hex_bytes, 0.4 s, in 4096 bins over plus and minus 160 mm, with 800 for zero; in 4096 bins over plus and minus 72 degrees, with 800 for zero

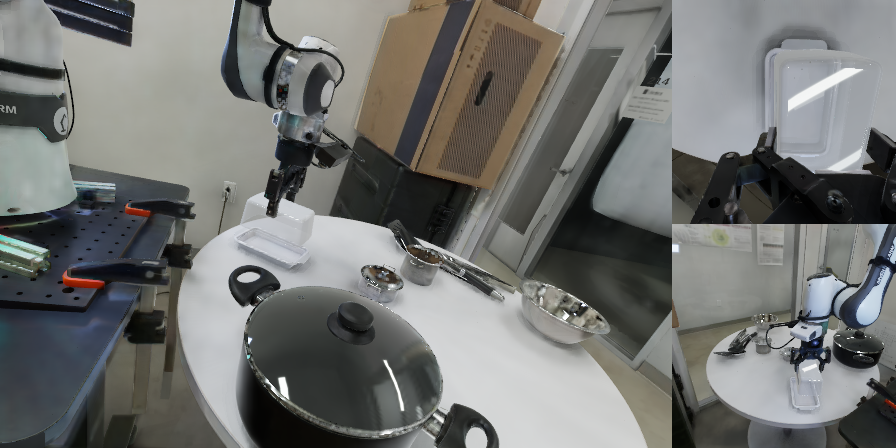R -45 287 716, 0 100 0, -30 0 -95, 79. Camera 397, 11 36 93, 96 -28 0

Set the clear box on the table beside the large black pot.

8C09197FD800800800847
